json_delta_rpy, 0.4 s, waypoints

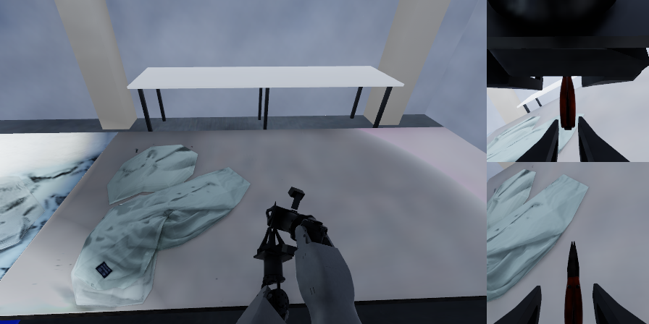R 719 -48 209, 80 35 -49, 9 -88 -47, 44. L 676 -39 171, 96 -5 27, 9 -88 -47, 17. Base. Camera 154 62 828, 81 -1 -58, 0 -100 0

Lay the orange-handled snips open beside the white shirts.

{"right": {"position": {"x": -1.1, "y": -0.1, "z": 0.2}, "rotation": {"roll": 0.1, "pitch": 0.3, "yaw": 0.3}, "grip": 0.50}, "left": {"position": {"x": 0.0, "y": 1.7, "z": 1.1}, "rotation": {"roll": -0.2, "pitch": -0.2, "yaw": 0.3}, "grip": 0.03}}
